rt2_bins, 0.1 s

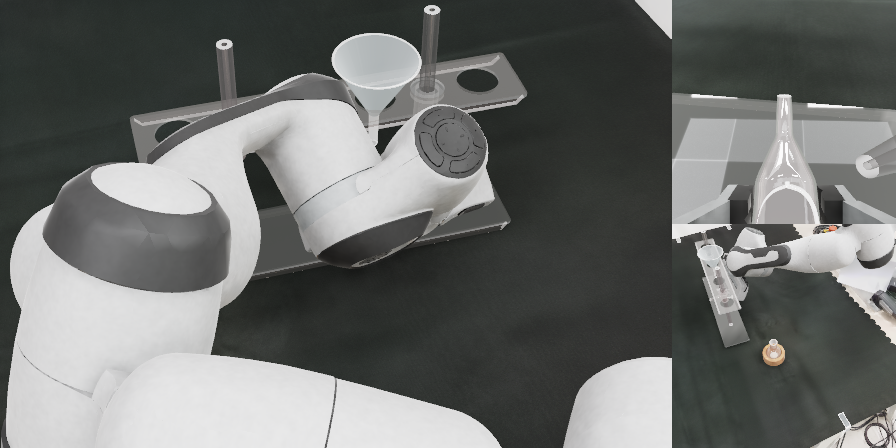R 577 -118 29, 50 -3 -86, -5 -100 0, 35. Camera -169 261 896, 64 -28 -72, -40 -92 0

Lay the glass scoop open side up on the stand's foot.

0 128 128 128 128 128 128 76
